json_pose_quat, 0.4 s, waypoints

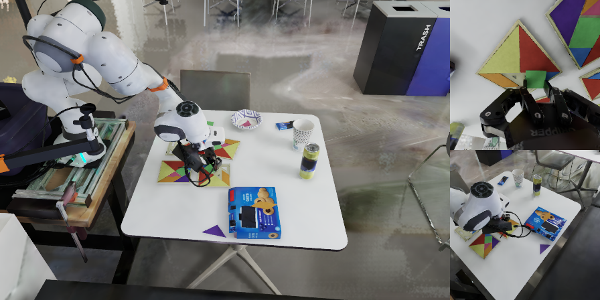R 522 -35 24, 18 26 -95, -75 67 4, 41. Camera 650 -979 920, -6 76 -65, 100 8 0
{"arm": {"position": [0.522, -0.035, 0.024], "rotation": [0.139, -0.401, 0.902, 0.082], "gripper": 0.041}}

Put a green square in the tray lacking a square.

{"arm": {"position": [0.537, -0.035, 0.029], "rotation": [0.154, -0.416, 0.893, 0.071], "gripper": 0.039}}
